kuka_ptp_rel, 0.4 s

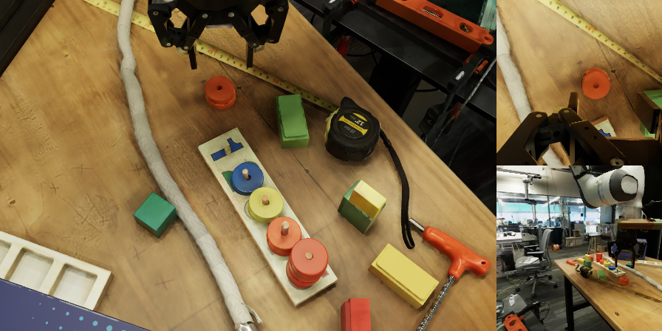R joints -9 5 1 -135 0 138 -52, 494 -71 76, -3 -1 -100, -70 72 1, 56. Camera 777 203 560, -36 -29 -88, -66 75 2

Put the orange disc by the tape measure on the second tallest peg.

PTP_REL {A1 -0.08, A2 1.51, A3 -0.03, A4 -0.27, A5 -0.20, A6 1.67, A7 -0.10}
GRIP(55.2)
